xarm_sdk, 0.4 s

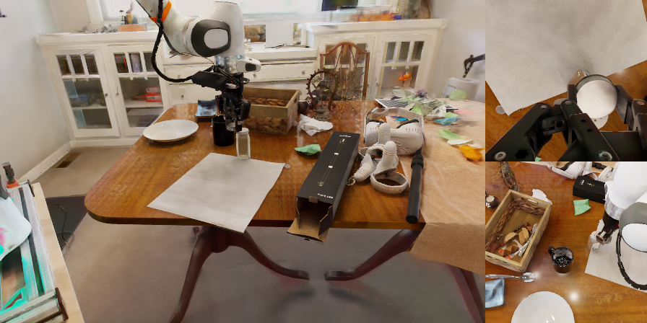R 640 68 127, -1 0 -100, -11 99 0, 42. Camera 135 -682 470, 51 72 -46, 80 -60 -4
arm.set_servo_cartesian([639.6, 67.6, 127.3, 180.0, -0.7, -173.9])
arm.set_gripper_position(413)

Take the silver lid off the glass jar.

arm.set_servo_cartesian([556.7, 60.4, 68.1, 179.9, 0.0, -174.1])
arm.set_gripper_position(23)
